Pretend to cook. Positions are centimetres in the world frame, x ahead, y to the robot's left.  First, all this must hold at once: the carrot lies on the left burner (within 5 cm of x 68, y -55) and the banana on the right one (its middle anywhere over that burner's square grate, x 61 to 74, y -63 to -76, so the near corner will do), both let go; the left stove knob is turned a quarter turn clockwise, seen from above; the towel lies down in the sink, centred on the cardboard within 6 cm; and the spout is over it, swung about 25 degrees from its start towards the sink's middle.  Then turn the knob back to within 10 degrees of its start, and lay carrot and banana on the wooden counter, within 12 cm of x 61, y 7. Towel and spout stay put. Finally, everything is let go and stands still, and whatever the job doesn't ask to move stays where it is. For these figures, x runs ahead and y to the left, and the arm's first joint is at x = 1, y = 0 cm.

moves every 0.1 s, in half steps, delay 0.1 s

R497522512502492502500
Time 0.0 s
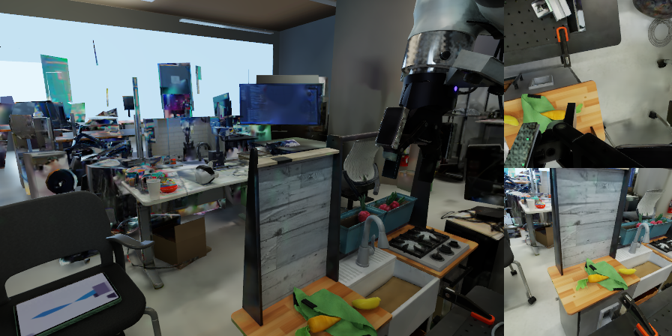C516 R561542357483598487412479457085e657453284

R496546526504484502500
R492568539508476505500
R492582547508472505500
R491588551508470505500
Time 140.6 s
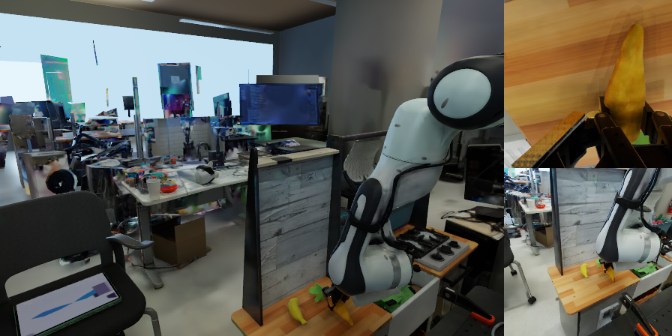C516 R563661430490596527408501461031e593506368

R496498498500500500517
R498496496498500500508
R499496494
R499496494
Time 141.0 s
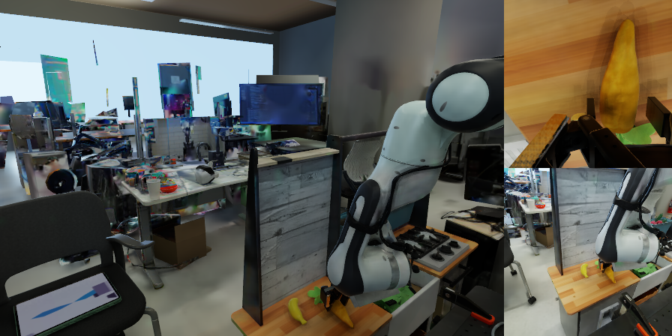C516 R562661430490596527407501462052e593507368

R500494496
R500494496
R500494498
R502494498
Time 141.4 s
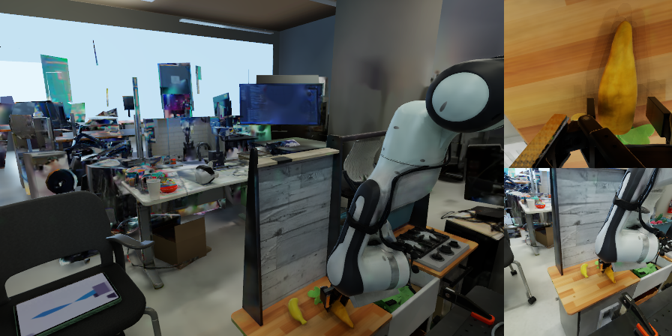C516 R562662430490596527407501462052e593507368

R502494498
R502496498
R504496496
R504498496
R504500496
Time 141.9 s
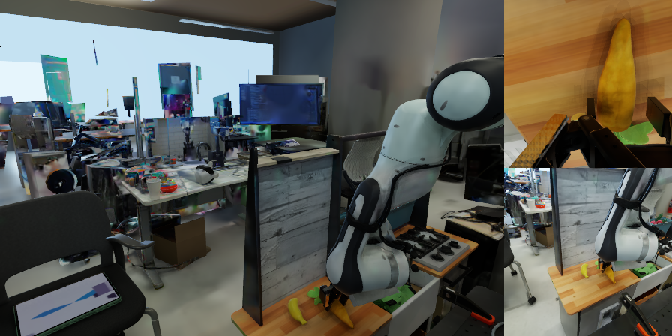C516 R562661430489596527407500462052e593507368

R504500496
hold
hold
hold
hold
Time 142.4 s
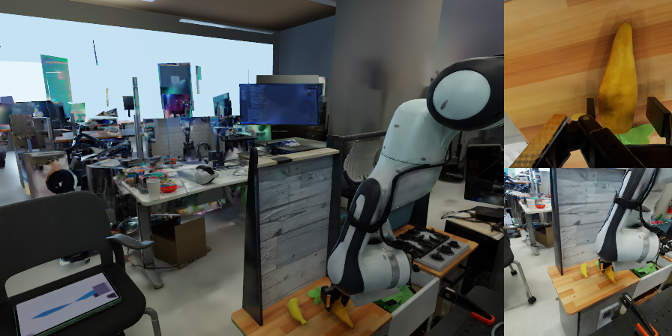C516 R563661430490596526407501462052e593507367

hold
R500474496
R503450490
R508424483
R510408477
R515402469490500497510
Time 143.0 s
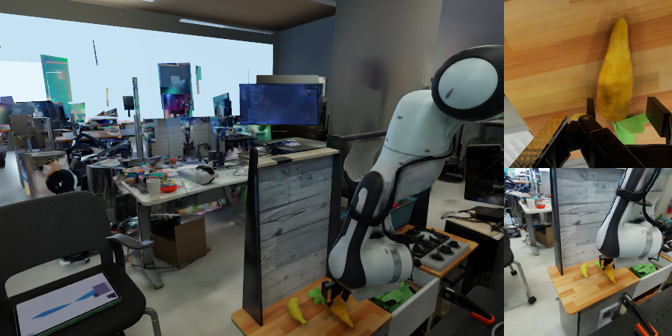C516 R563655429490596527408501462052e594501365

R521400464483500492510
R524402460471500487521
R526402458465502487514
R522412460465502487522
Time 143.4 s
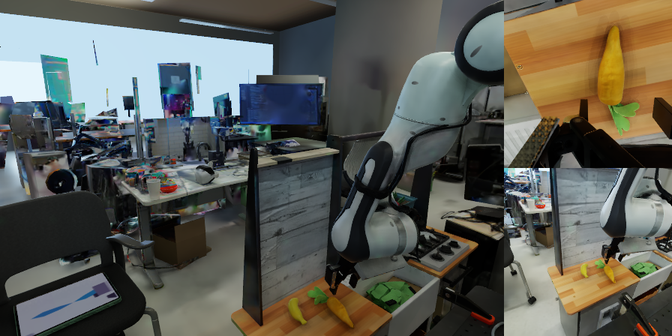C516 R566642425494598518408501462068e595488358

R521424464469500487513
R518454476481498490510
R515480487491498493500
R512500495496498496500
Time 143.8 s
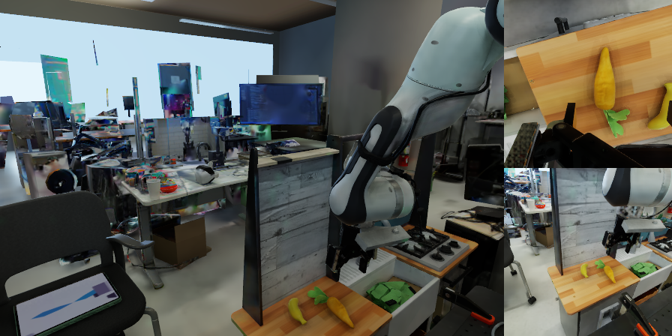C516 R567630420498600503407499463085e597478350

R510508499
R508508503
R504506504
R503506506
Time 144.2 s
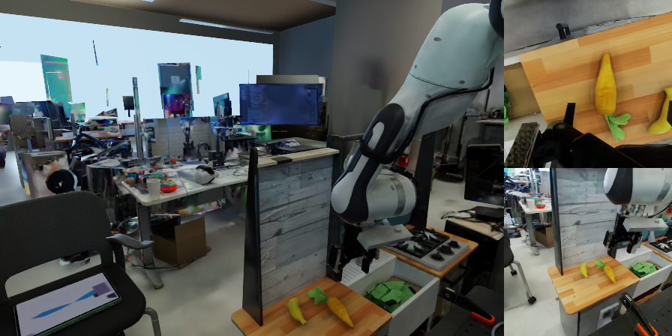C516 R568630419499600501407499463085e597477349

R501506506
R501506506
R501506506
R499504506
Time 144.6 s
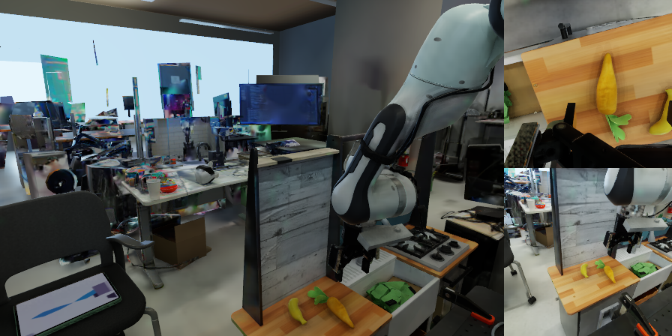C516 R569630419500600502407501462085e597477349

R497504506
R495502506
R493502505
R494502503
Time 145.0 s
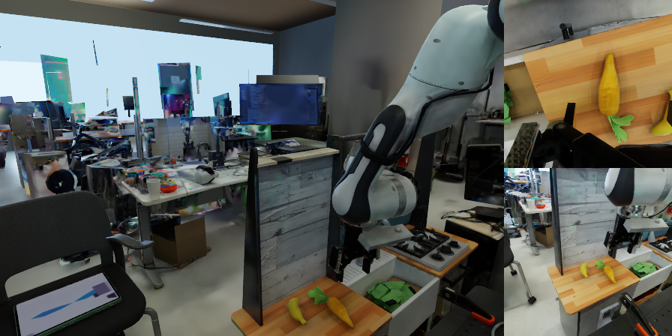C516 R569630419500600502407501462085e597477350

R496502502
hold
hold
hold
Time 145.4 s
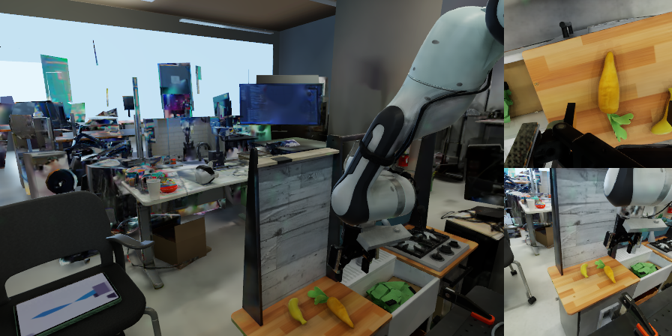C516 R569630420500600502407501462085e597478350

hold
hold
hold
hold
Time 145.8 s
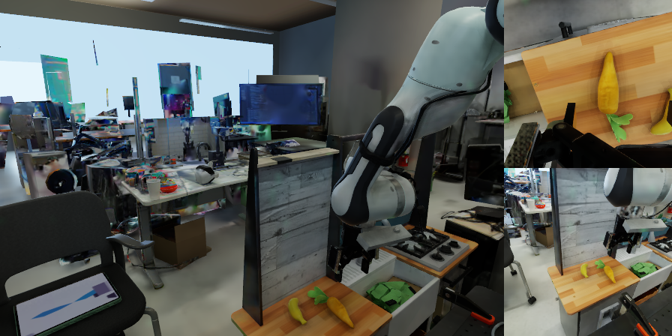C516 R569630420500600502407501462085e597478350

hold
hold
hold
hold
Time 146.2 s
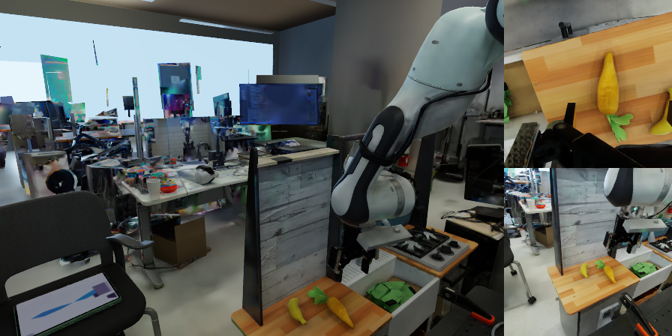C516 R569631420500600502407501462085e597478350

hold
hold
hold
hold
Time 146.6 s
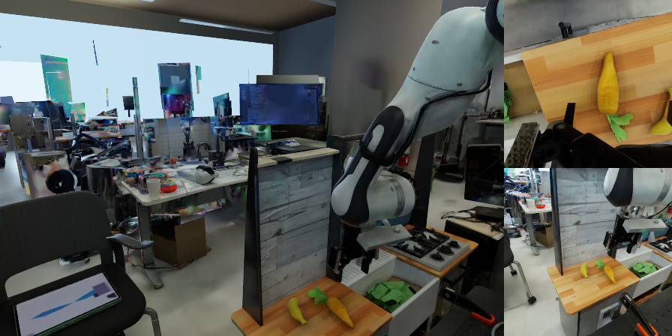C516 R569631420500600502407501462085e597478350

done
